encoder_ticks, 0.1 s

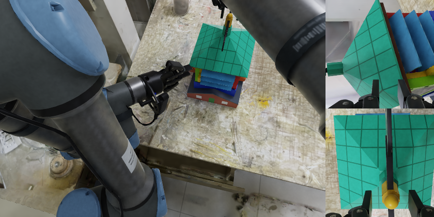R joints -57 -112 -74 -84 90 217, 617 -10 395, 0 0 -100, 8 100 0, 41. L joints -61 -115 -153 38 24 -222, 477 97 281, 67 -67 -32, -23 23 -95, 22. Camera 91 7 885, 36 21 -91, 23 -96 -13
1402,768,1210,1088,3074,4520,41,1356,740,302,2475,2318,-483,22

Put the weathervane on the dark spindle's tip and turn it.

1399,769,1257,1045,3076,4506,40,1356,740,302,2475,2318,-483,22
